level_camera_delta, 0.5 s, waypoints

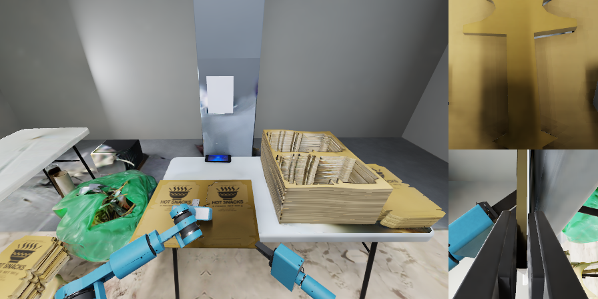R 126 680 449, -71 1 70, 2 100 0, 5. L -120 672 597, 5 76 64, 100 0 -8, 72. Base. Camera 695, 0 50 87, 100 1 0

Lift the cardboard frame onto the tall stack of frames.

R500491500500500500495 L501502500500500500500 B500500500
